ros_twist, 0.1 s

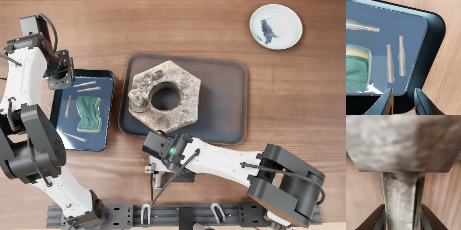R 137 3 24, -1 -6 -100, 100 -4 -1, 31. L 404 338 108, 19 -7 -98, 97 16 18, 21. Camera 28 40 913, 30 -1 -95, -2 -100 1

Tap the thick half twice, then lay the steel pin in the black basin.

right_twist: {linear: {x: 0.000, y: 0.000, z: 0.000}, angular: {x: 0.00, y: 0.00, z: 0.00}}
right_gripper: {position: 0.000}
left_twist: {linear: {x: 0.000, y: 0.000, z: 0.000}, angular: {x: 0.00, y: 0.00, z: 0.00}}
left_gripper: {position: 0.022}
